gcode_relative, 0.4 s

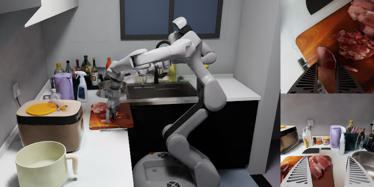R 362 -267 244, 94 0 -35, -1 -100 -2, 119. L 484 63 46, 15 -10 -98, -57 -82 0, 58. Base. Camera 470 1772 855, -10 -93 -34, -99 11 0

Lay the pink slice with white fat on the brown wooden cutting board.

T2 G91 G1 X1.4 Y0.1 Z2.7 A0.0 B-0.2 C0.1 S60.5
